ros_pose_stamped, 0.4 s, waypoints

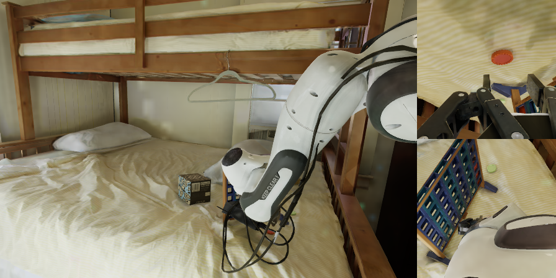R 585 -106 163, -4 -62 -78, 100 -3 -3, 47. Camera 193 593 609, 70 -68 -20, -69 -72 4
pose: {position: {x: 0.5845, y: -0.1065, z: 0.1630}, orientation: {x: 0.672, y: 0.663, z: -0.246, w: 0.219}}
gripper: {position: 0.0475}

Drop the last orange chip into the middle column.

pose: {position: {x: 0.5819, y: -0.1075, z: 0.1636}, orientation: {x: 0.666, y: 0.670, z: -0.254, w: 0.207}}
gripper: {position: 0.0468}
